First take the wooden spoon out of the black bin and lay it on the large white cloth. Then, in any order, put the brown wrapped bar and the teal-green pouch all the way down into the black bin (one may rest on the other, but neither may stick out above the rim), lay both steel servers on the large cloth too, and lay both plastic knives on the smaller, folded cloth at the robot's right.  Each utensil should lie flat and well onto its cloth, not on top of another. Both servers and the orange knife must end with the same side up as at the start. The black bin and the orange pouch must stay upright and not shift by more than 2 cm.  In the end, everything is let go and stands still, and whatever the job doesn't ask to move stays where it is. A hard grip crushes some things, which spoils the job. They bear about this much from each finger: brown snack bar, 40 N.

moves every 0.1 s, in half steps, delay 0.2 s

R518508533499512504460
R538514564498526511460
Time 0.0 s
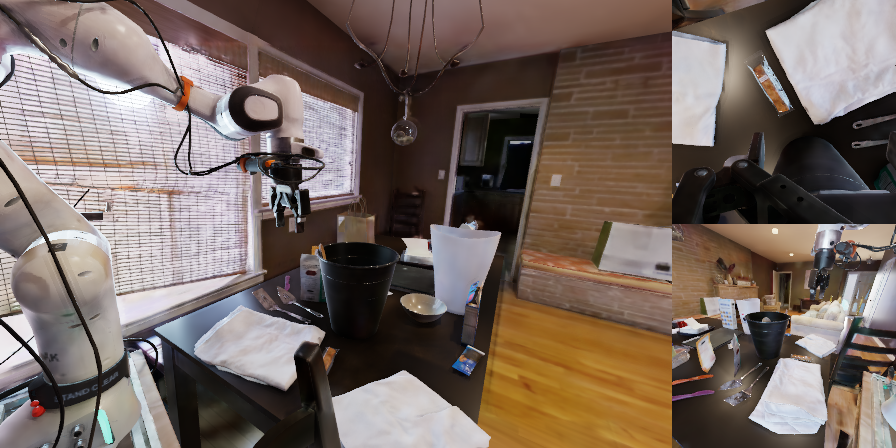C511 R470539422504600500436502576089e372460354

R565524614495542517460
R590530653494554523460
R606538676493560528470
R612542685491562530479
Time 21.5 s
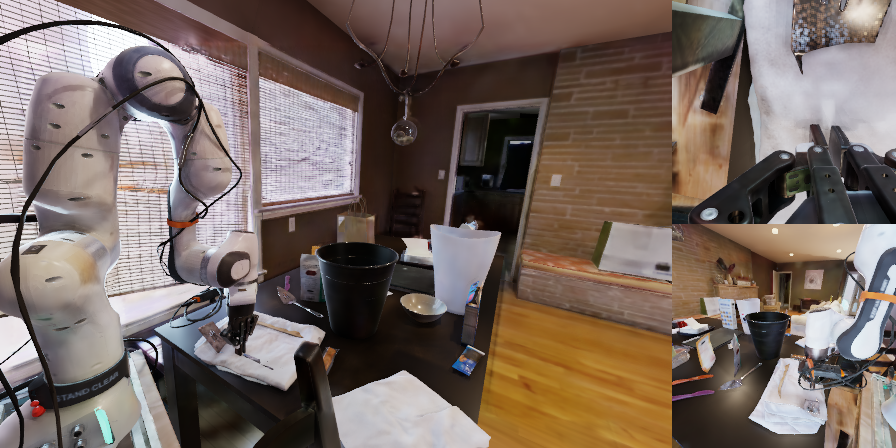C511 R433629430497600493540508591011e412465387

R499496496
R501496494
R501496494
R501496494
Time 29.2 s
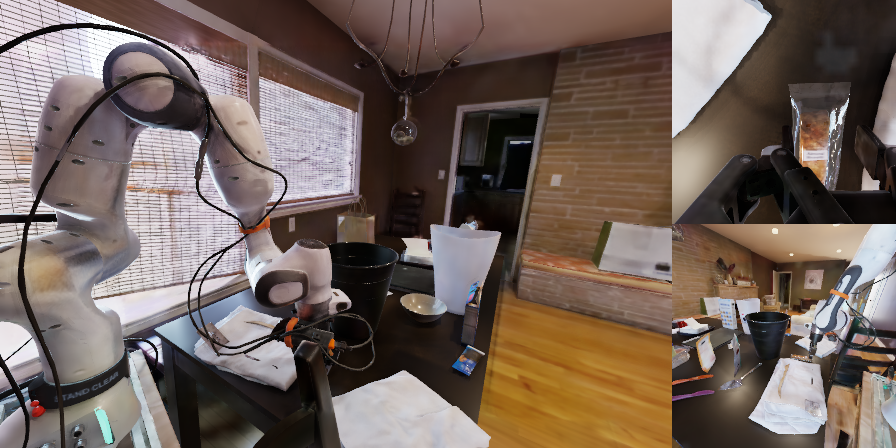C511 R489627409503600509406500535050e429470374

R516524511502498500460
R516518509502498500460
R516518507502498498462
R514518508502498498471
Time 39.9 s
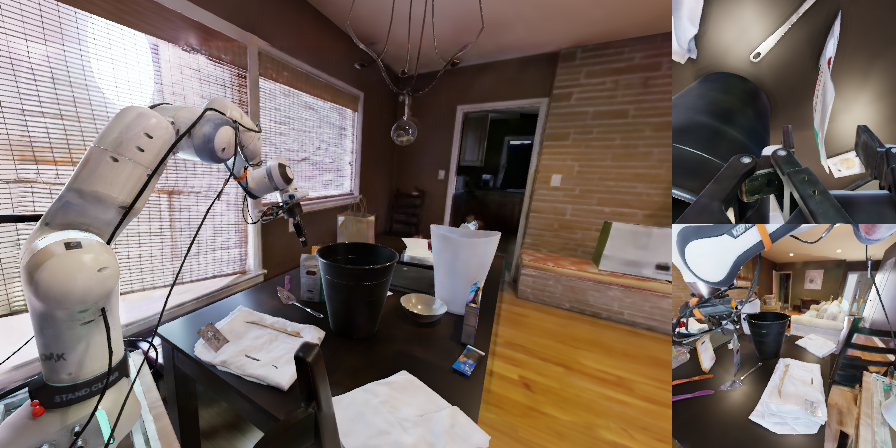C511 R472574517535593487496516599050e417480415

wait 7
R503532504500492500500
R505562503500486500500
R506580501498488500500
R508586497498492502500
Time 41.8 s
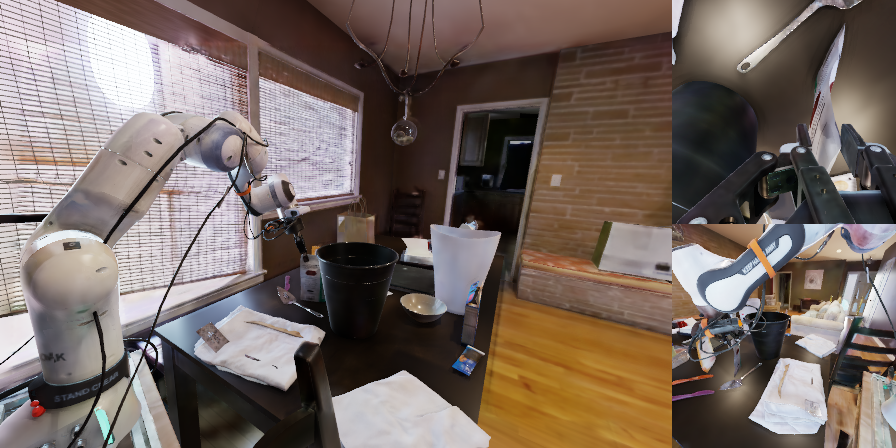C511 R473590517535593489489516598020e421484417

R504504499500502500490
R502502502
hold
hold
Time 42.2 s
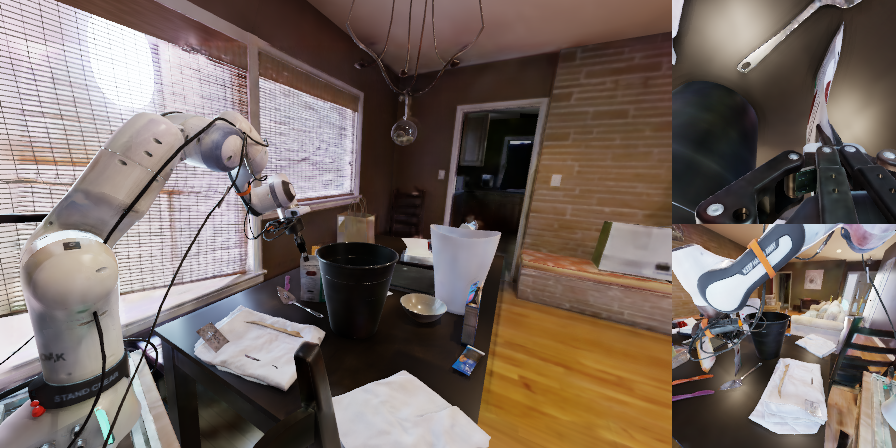C511 R473590517535593489490516598001e421484417

hold
hold
hold
hold
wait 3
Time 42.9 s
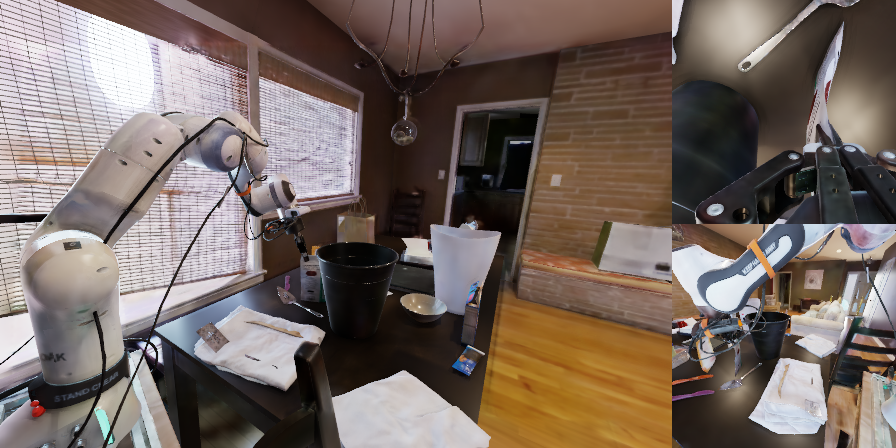C511 R473590517536593488490516598001e420484417

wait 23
R503486495502498500499
R507470495504498499499
R519426491512494498499
R529382489518490497499
R544332482526488495499
R550298473529486493499
R552286458531486491499
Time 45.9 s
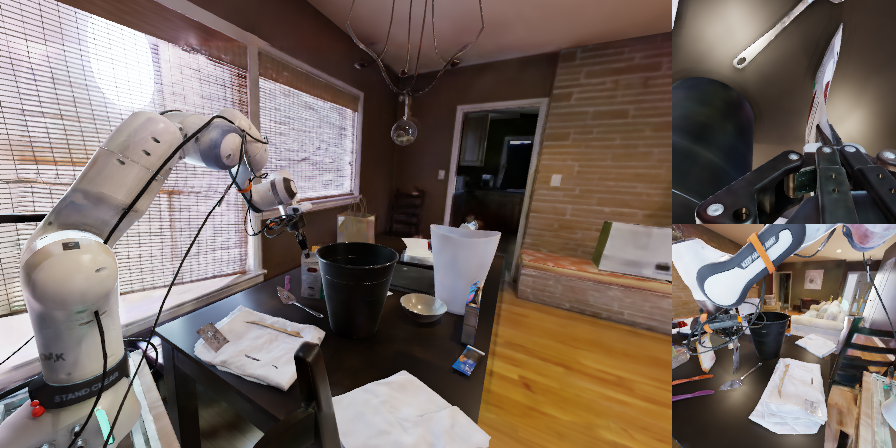C511 R476581519534594494488511599001e420481413

R550288449529486491499
R548298441527488489499
R550306436527490489499
R553312430522492488499
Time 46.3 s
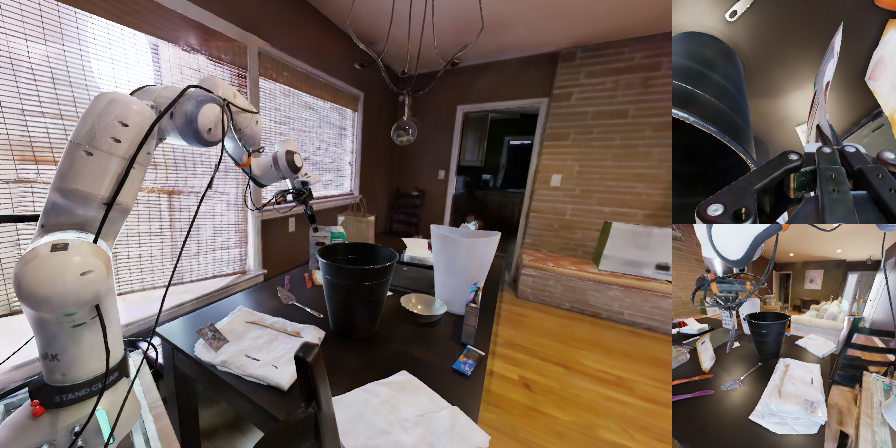C511 R483556516534594508484498599001e416472403

R556318423520494488499
R562330404510498488499
R568342389500502490499
R575372361481508493499
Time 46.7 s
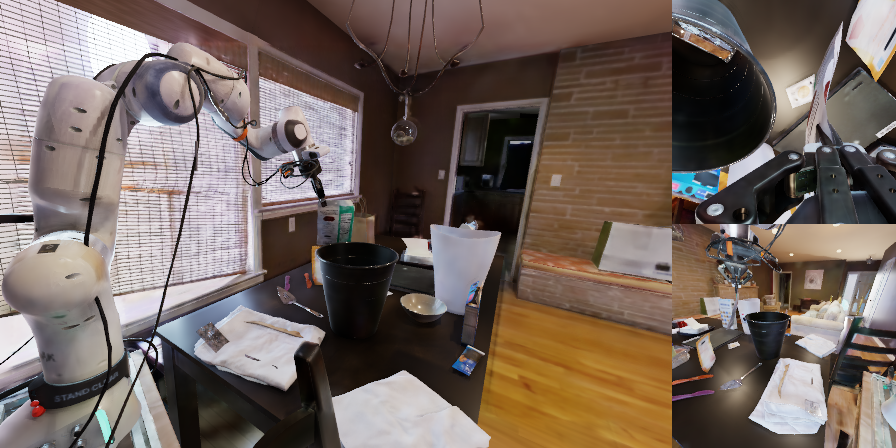C511 R491530509535592519481487597001e409465393

R580398346465512498499
R577438350460514501499
R578466364457514499499
R568484401467510496499
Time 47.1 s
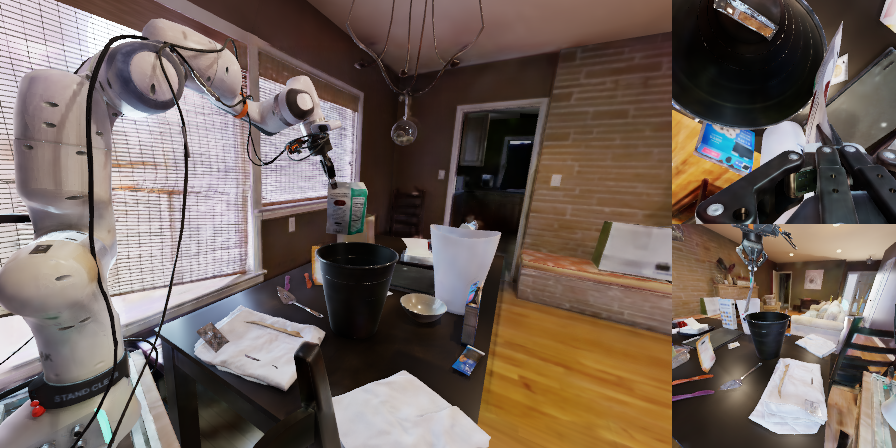C511 R500514489535593508484497599001e406463388

R559494431475506494499
R544490460484504493499
R534482474490502492499
R525474481496502490499
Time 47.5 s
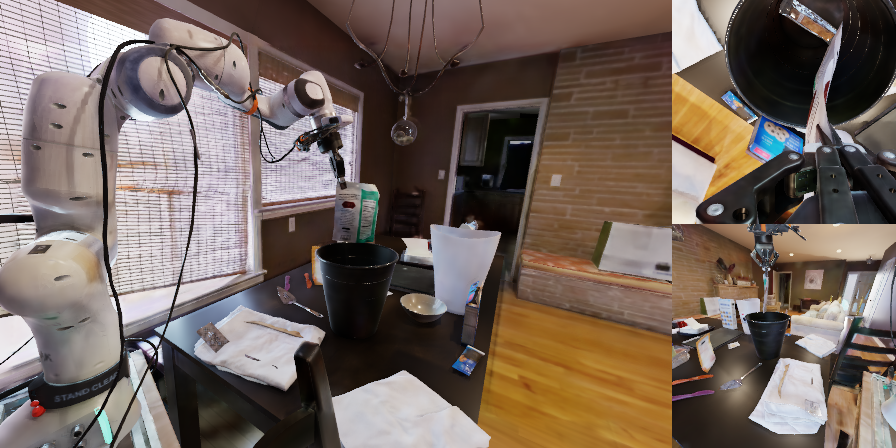C511 R507514475532594492489513599001e410464389

R522470484496500490499
R522468484496500490499
R522470484496500490499
R518476487498500490499
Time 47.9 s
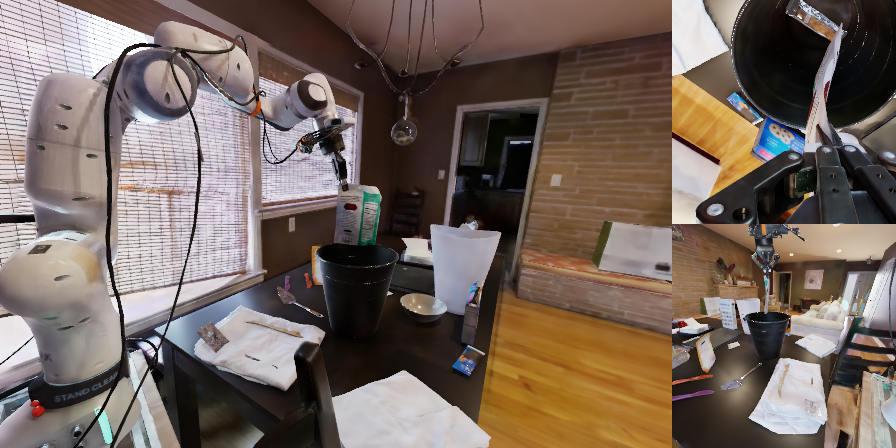C511 R508515474532594490489514598001e411465390

R510484490499500494499
R505492493
R501496496
hold
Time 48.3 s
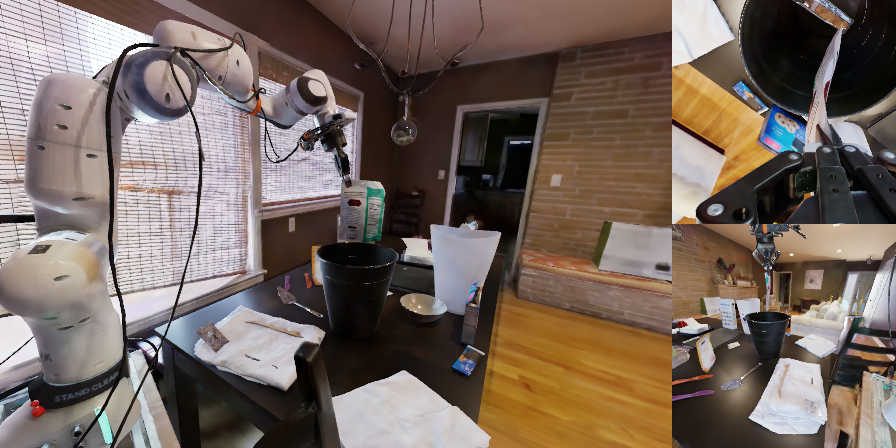C511 R510512473535593489490516598001e411465390

hold
hold
hold
hold
R498504498
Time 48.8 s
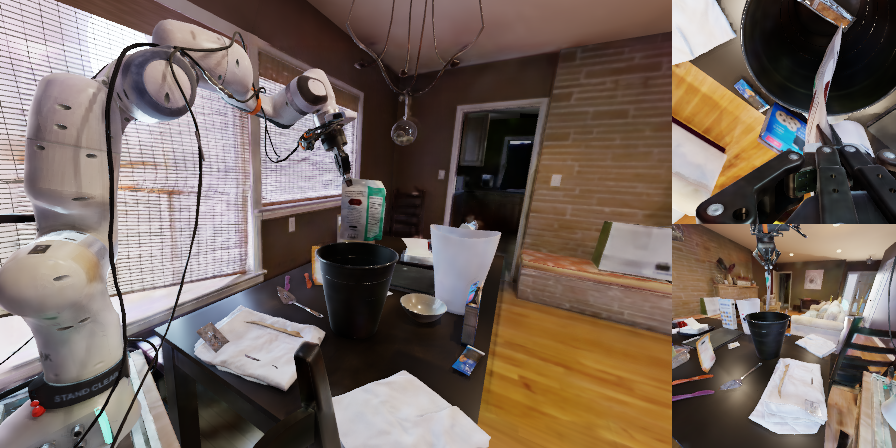C511 R510511473535593489490516598001e411465389

R498504498
R498504498
R498504498
hold
hold
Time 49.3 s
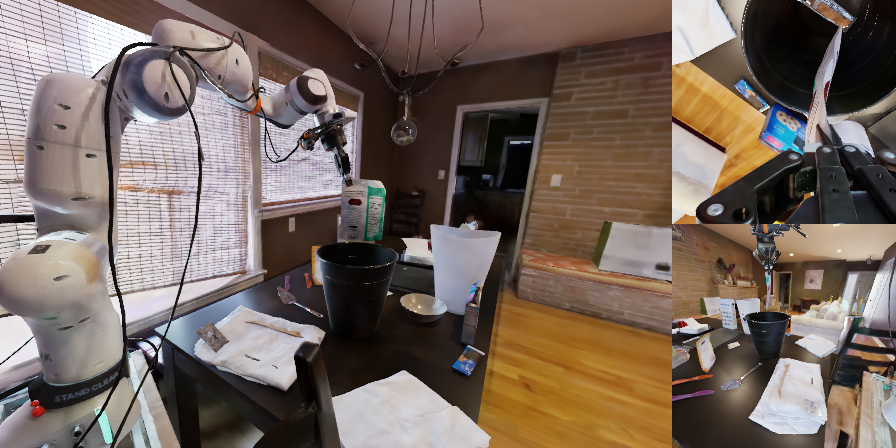C511 R510511472535593488490516598001e411465389

hold
hold
hold
hold
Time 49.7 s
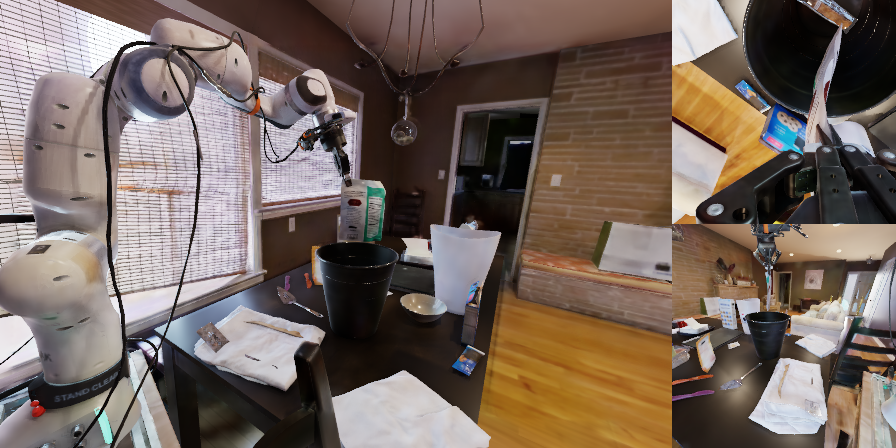C511 R510511472535593488490516598001e411465389

hold
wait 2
R500538502
R500574502
R498628500
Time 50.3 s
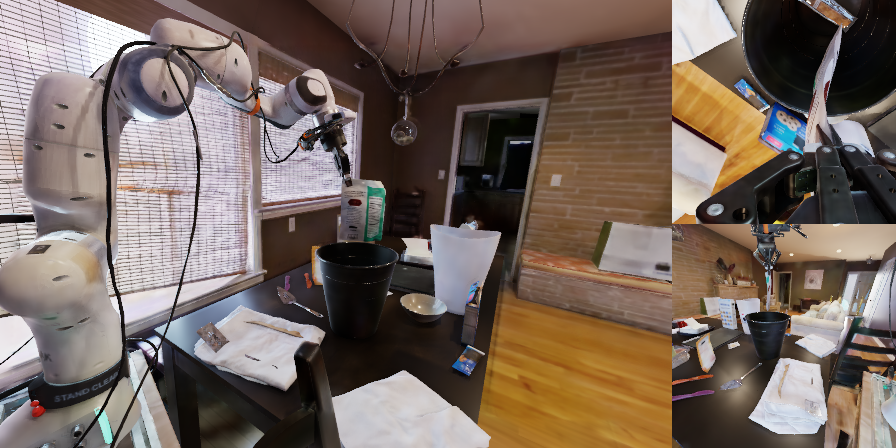C511 R510511472536593489490516598001e411464389

R496664499
R495684495
R495690493500506498499
R499690492499506496499
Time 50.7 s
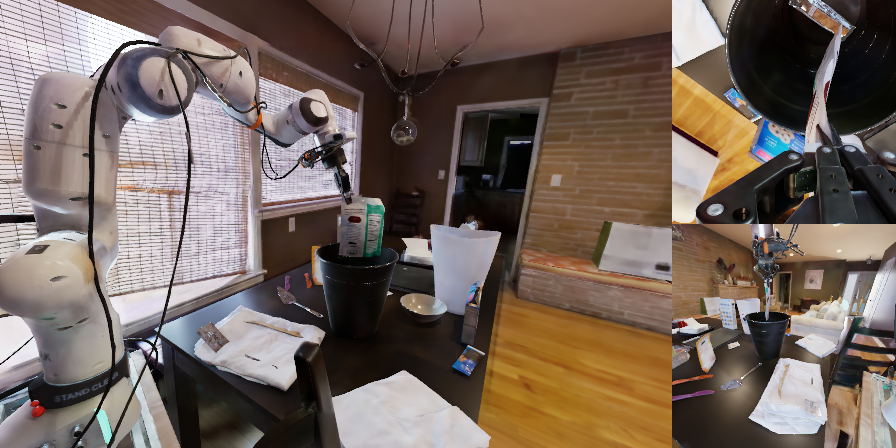C511 R511529474535593490487516598001e411465389

R501690496499506496499
R504676499
R506660501
R507624505
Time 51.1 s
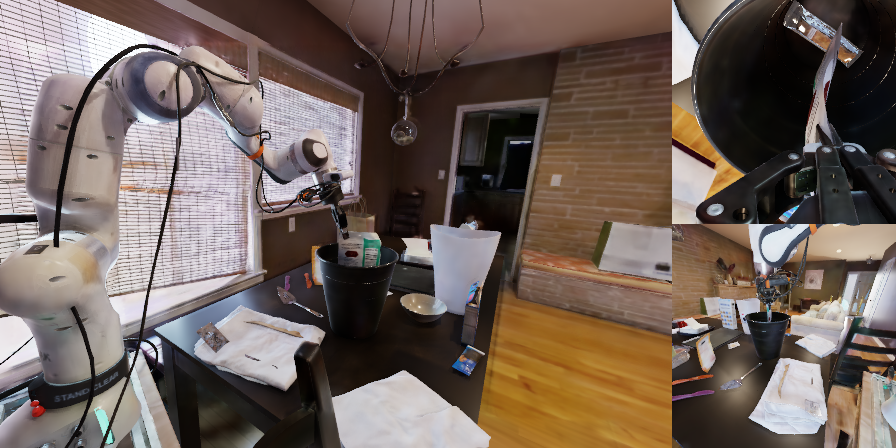C511 R509557472535593489488516598001e414466389

R509594506
R510562510
R510544510
R508526511
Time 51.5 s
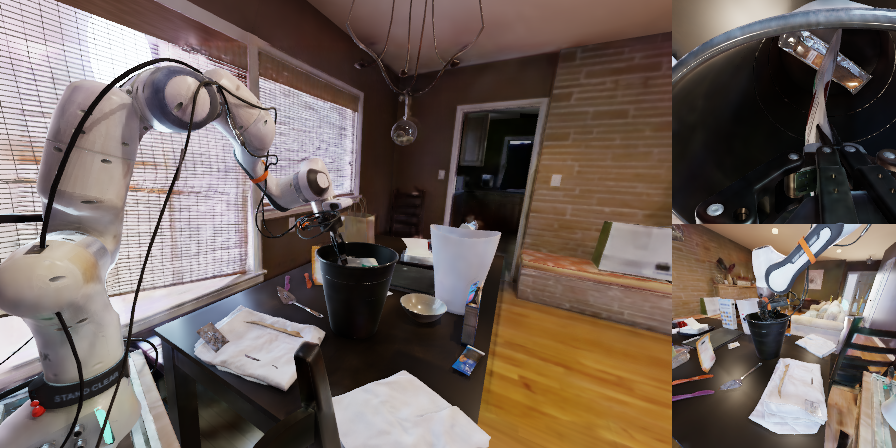C511 R509578471534593489488516598001e420469392

R508514511
R508508511
R508504509
R508504509
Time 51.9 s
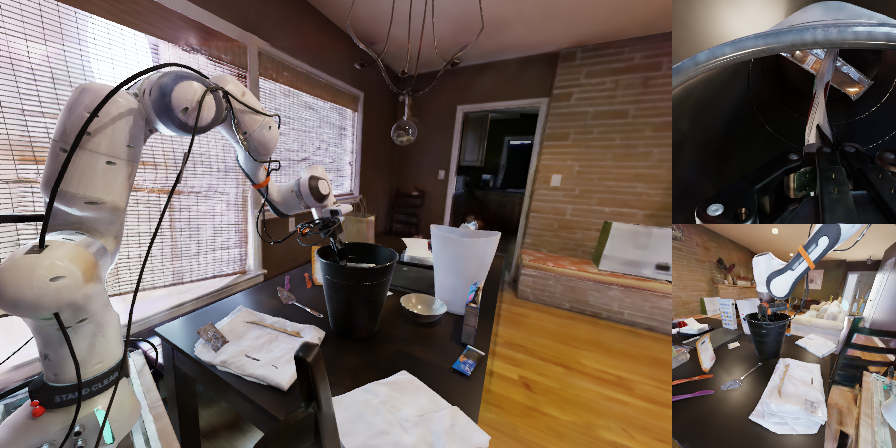C511 R509581471534593489488515598001e422470393

R508504509
R508504509
R506504509
R507502507
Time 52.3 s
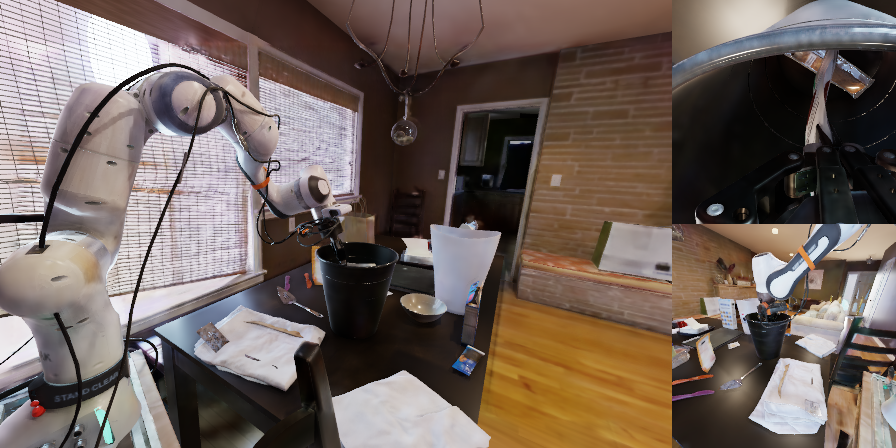C511 R509581472536593489490516598001e422470393

R507500505
R507500503
hold
hold
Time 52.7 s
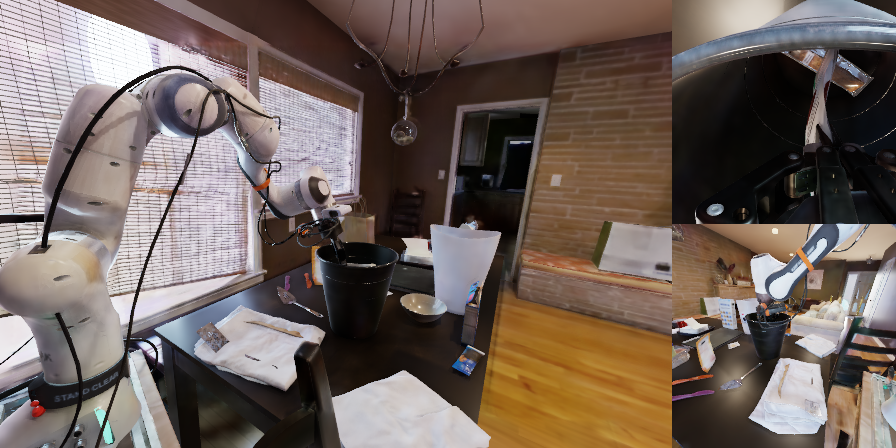C511 R510582473536593489490516598001e422471394

hold
R497498496
R497498496
R497498496
R497498496
R497498496
R497498496
R497498496
R498498498
R498498498
R498498498
hold
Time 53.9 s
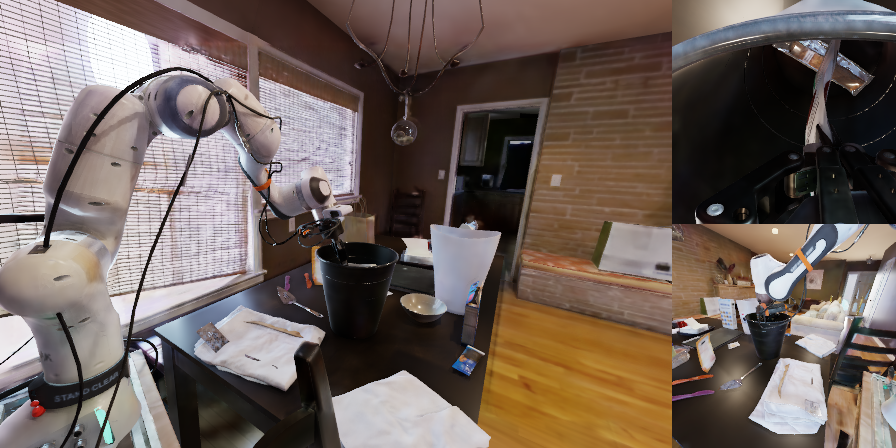C511 R510582473536593488491516598001e422471394

R498496500500500500538
R498496498500500500538
R498496498500500500536
R498496498500500500527
R492464499500500502519
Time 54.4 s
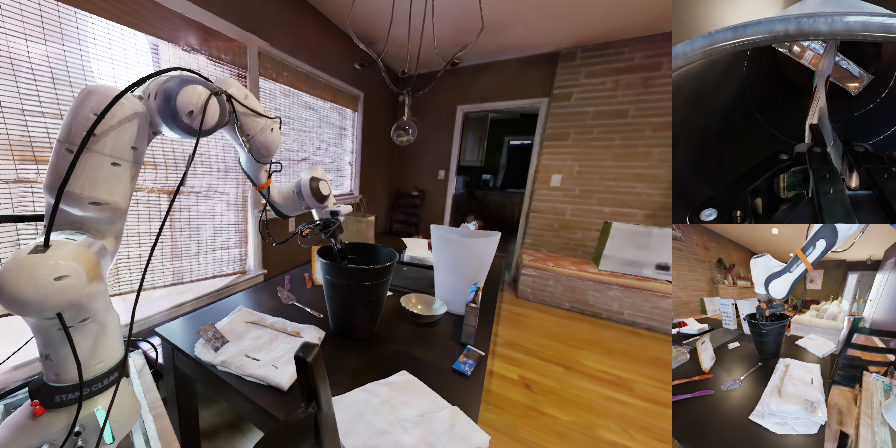C511 R510582473536593488491516598016e422471394

R486432502500500502510
R470384511
R453348520
R421354544507514507500
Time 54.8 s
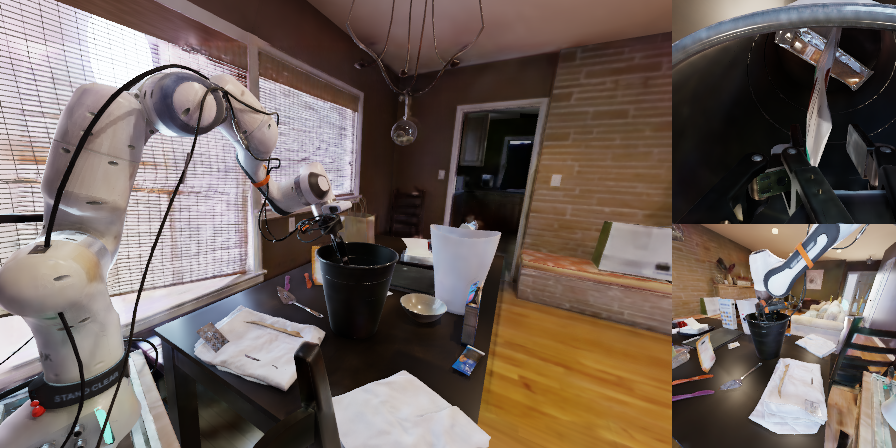C511 R510576473537592488491517598039e420470393

R394374567510528512500
R372424594515542518500
R362468616518552521500
R364518626523564524500
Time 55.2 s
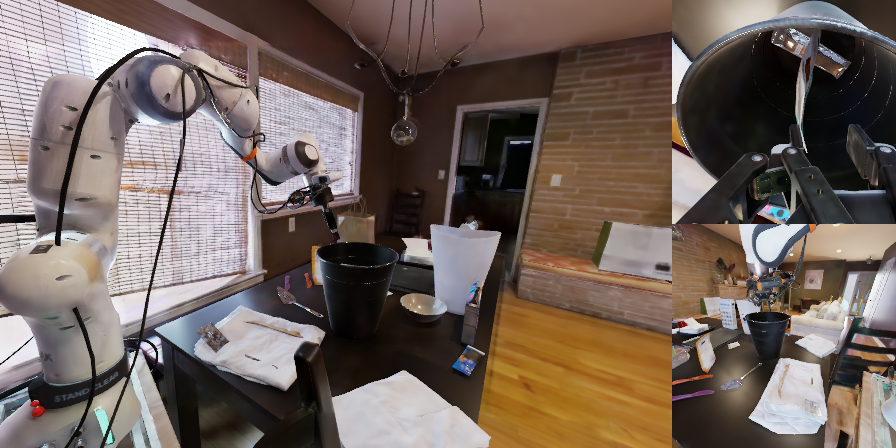C511 R499554479534593487498514599039e412466391

R370552628525572528500
R395602616523566528500
R416640600519560525500
R446674574516550522500
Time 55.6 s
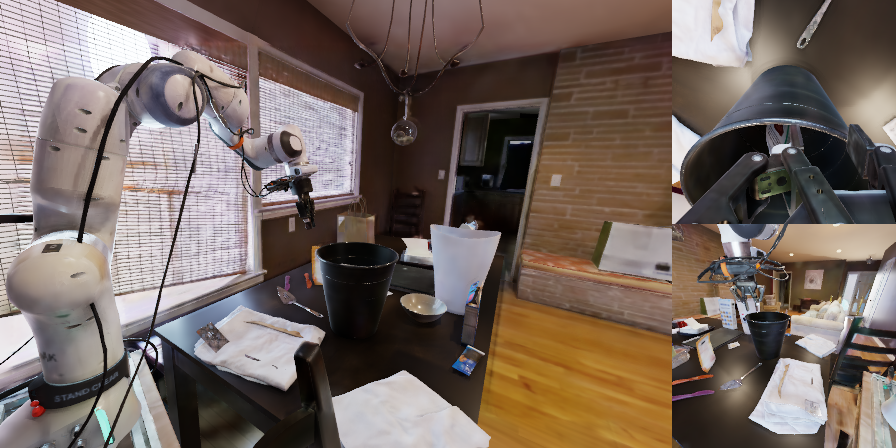C511 R476552495522597489525505597039e410467396

R466692561516542520500
R483704542515538518500
R492706526515536516500e548558554
R495702519515536514500e544562555
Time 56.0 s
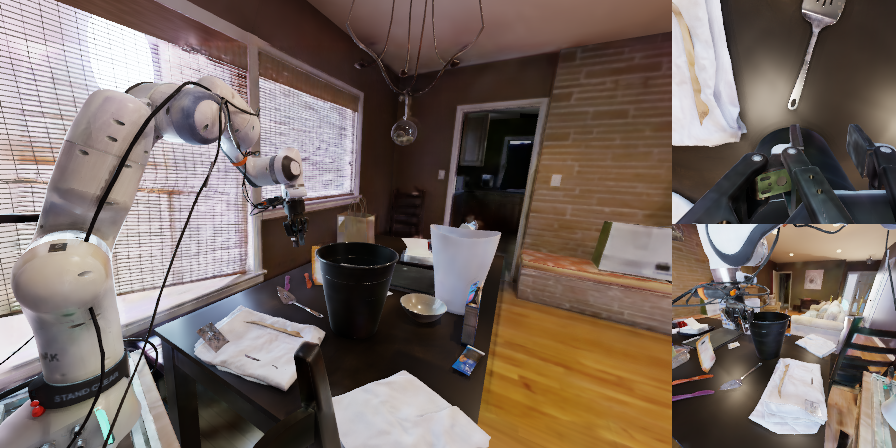C511 R466574505511599491546503589039e417473404

R493698516514536512500
R491678516512532510500
R491660516512530508500
R495622515509524506500
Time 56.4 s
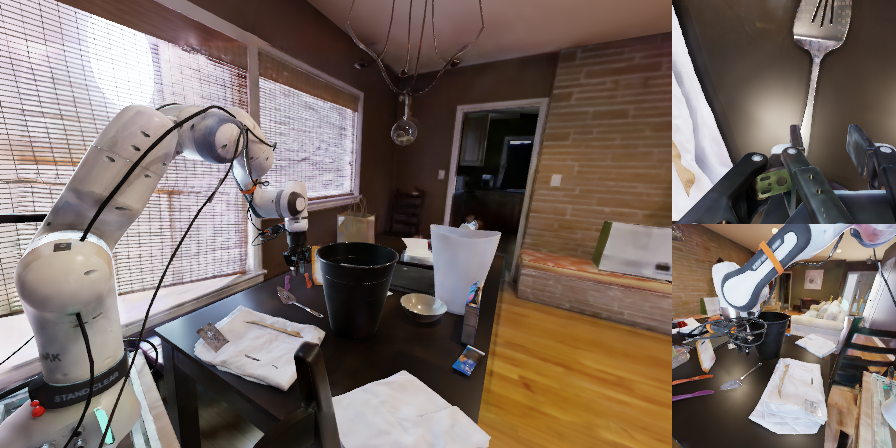C511 R465606506503600495559502580039e424483412

R498590514509520505500
R500552512507514503500
R504526513506510501500
R504514513506508501500
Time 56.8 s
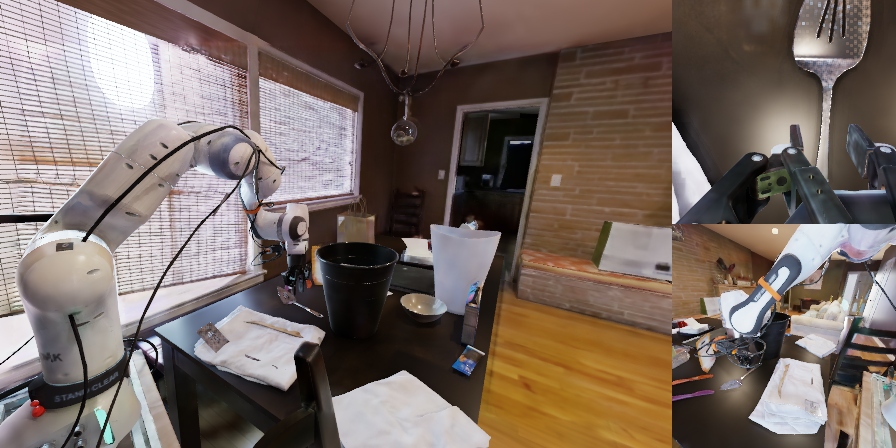C511 R464620506500600497565502576039e428489416

R504510513506508499500
R504510511504508501500
R504512510504508501500
R501512508504506501500
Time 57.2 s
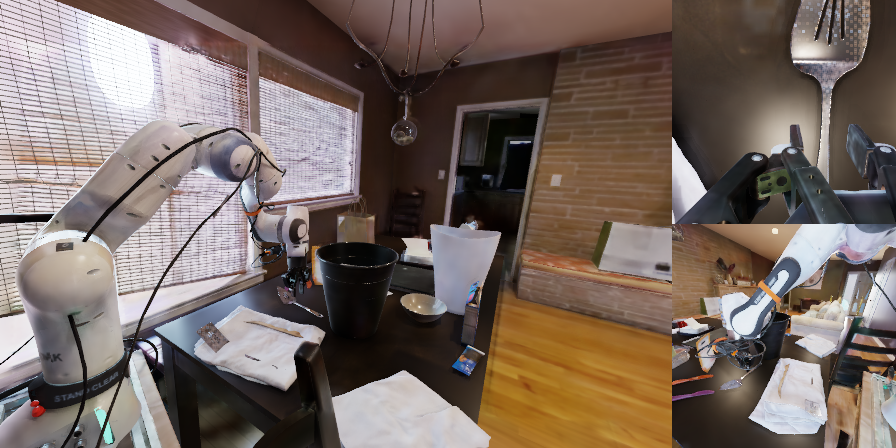C511 R464621507500600498566501575039e429490416

R501512506
R499510504
R498506502
hold
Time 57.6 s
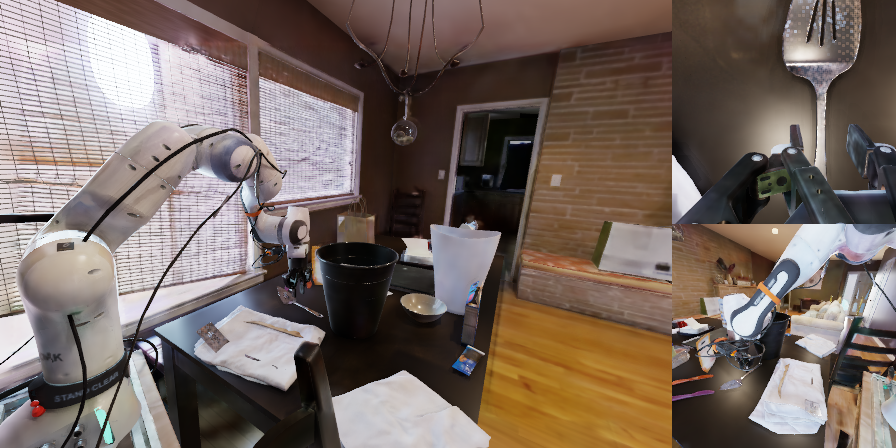C511 R465622508500600500568500574039e429490417

hold
hold
hold
hold
hold
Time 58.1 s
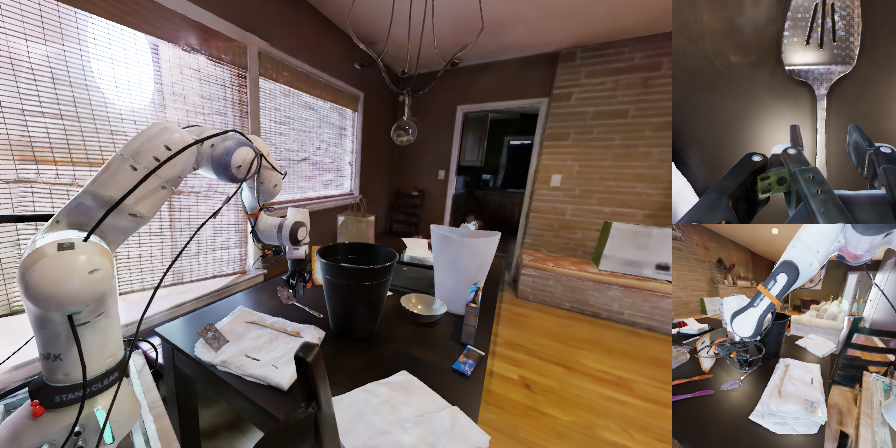C511 R465623508500600500568500573039e429491417

hold
R502516502498498500500
R505534503498494500500
R505546503498494500500
R507552503500494498500
R507546505500494498500
R509538505500494498500
